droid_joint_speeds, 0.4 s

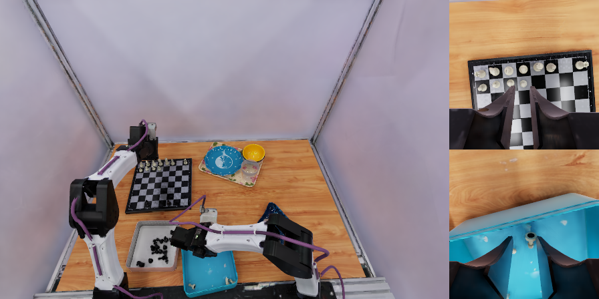R joints 71 112 74 -45 27 76, 163 30 31, 47 -4 -88, -10 -99 0, 32. L joints -4 117 95 -19 -1 0, 550 274 133, 74 -3 -67, -5 -100 -1, 20. Camera -108 -16 886, 67 -4 -74, -4 -100 1

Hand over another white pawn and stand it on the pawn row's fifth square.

[0.00, 0.01, 0.01, -0.01, 0.01, 0.00, 0.61, 0.00, 0.00, 0.00, 0.00, 0.00, 0.00, 0.77]
